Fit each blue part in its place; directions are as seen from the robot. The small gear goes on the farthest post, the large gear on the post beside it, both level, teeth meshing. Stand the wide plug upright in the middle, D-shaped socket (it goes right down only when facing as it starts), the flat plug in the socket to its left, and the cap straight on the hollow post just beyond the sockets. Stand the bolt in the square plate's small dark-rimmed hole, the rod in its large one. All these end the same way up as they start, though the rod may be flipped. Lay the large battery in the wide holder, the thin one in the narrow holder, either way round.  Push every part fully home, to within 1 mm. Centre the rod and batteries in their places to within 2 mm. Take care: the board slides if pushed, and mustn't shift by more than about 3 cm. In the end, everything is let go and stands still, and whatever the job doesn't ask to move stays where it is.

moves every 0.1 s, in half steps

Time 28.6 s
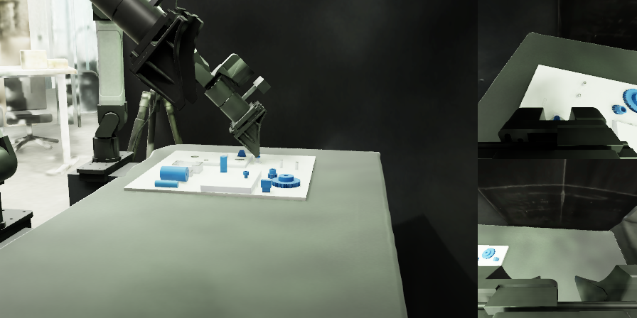C513 R481528449575565487484499401073 L511580594569572505506501400011

L492516498499498506490
L492516498
L492516498
L498508500500498502490
L502500498
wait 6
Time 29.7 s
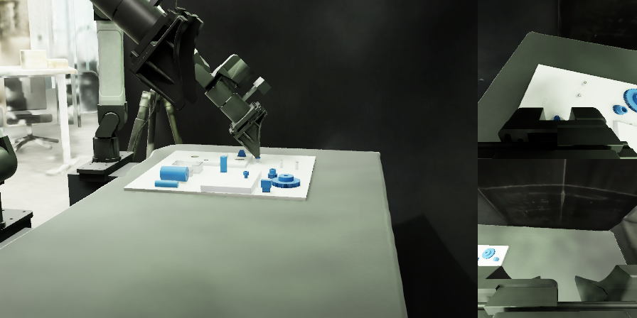C513 R481528449575565487484499401073 L511580594569573505507501400011

hold
hold
hold
hold
hold
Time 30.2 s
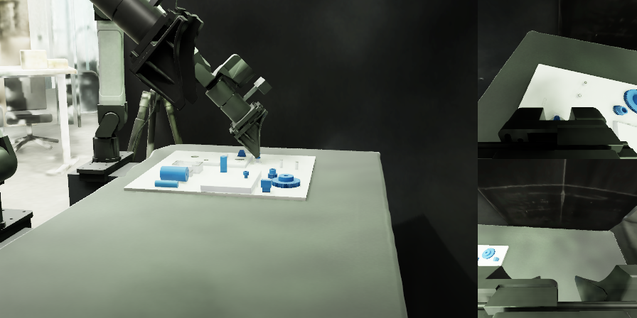C513 R481528449575565487484499401073 L511580594568573505507500400011

L503498503500500498521
L503496503501500496521
L504488501501500494519
L508478500502500490500
L510462500501500486500
L514448503502500482500
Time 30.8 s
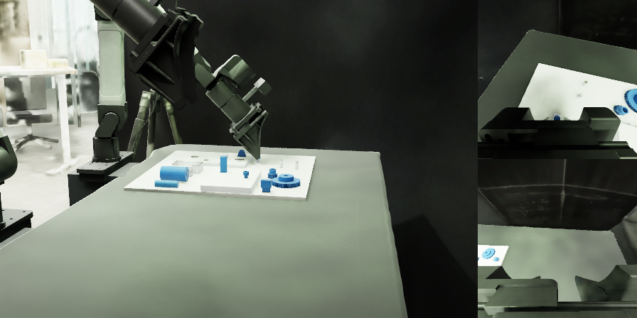C513 R481528449575565487484499401073 L511581594568574505507500400032

L516434503503500478500
L516426501504500474500
L514434481502506480500
L512446462501512486500
L512460433502520492500
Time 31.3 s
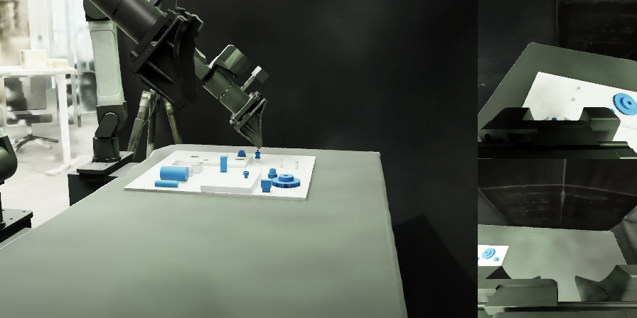C513 R481528449575565487484499401073 L512574591572569503504501400032

L516462417502524492500
L521460414500524490500
L518466416500524490500
L516472416499524494500
L515478413501524496500
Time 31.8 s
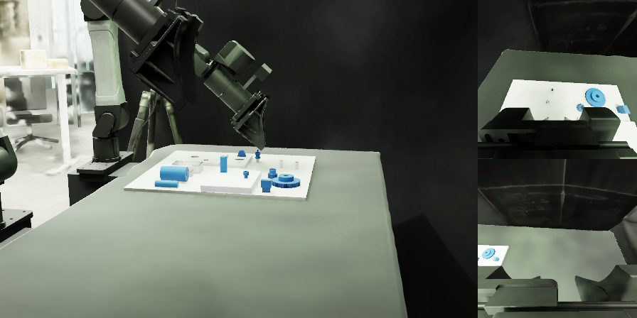C513 R481528449575565487484499401073 L514571573572568490486501401032

L514482434499518496500
L512490443499516496500
L511494451499514496500
L511496449499514496500
L513492452499514494500
